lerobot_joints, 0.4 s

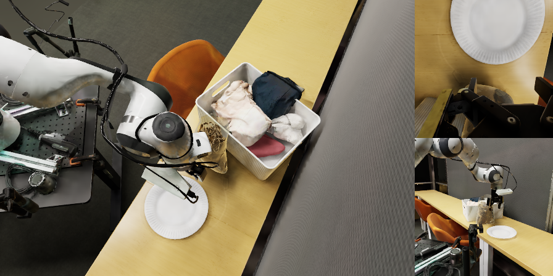R joints -23 44 5 -81 1 126 -79, 697 -233 169, 4 6 -100, -85 53 0, 88. Camera 743 -562 1059, 3 45 -89, 100 -7 0
{"j1.pos": -23.2, "j2.pos": 43.6, "j3.pos": 4.6, "j4.pos": -80.7, "j5.pos": 0.9, "j6.pos": 125.9, "j7.pos": -78.5, "grip.pos": 100}

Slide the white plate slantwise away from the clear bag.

{"j1.pos": -26.5, "j2.pos": 49.0, "j3.pos": 8.6, "j4.pos": -81.0, "j5.pos": 6.6, "j6.pos": 132.3, "j7.pos": -83.3, "grip.pos": 100}
